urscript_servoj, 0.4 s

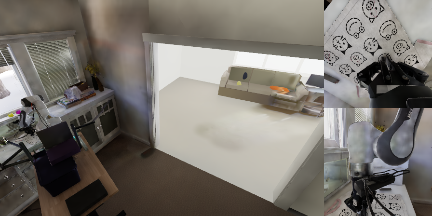R joints 6 23 19 -135 -18 156 63, 448 231 19, 0 0 -100, 38 92 0, 14. Camera -2008 -5 1477, 63 -58 -52, -68 -73 0
servoj([0.1084, 0.3957, 0.3248, -2.3575, -0.3194, 2.7194, 1.1041])
rq_move(215)

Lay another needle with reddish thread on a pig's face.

servoj([0.0329, 0.2500, 0.3875, -2.3721, -0.2005, 2.5950, 1.0026])
rq_move(198)
